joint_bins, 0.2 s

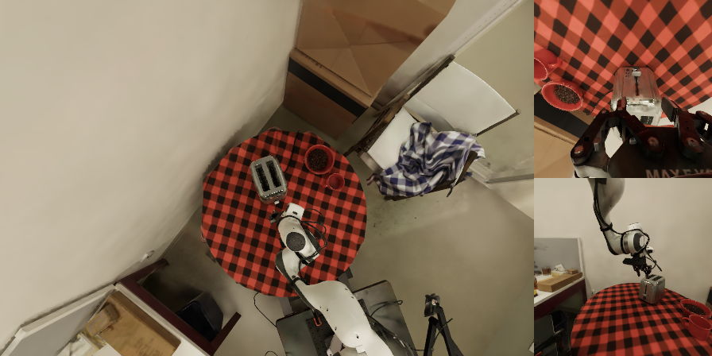R joints 1 30 4 -111 -16 161 18, 702 68 244, 33 -1 -94, -2 100 -2, 62. Camera 734 124 1544, 10 -3 -99, -34 -94 0

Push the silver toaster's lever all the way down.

127 128 129 128 129 128 127 254
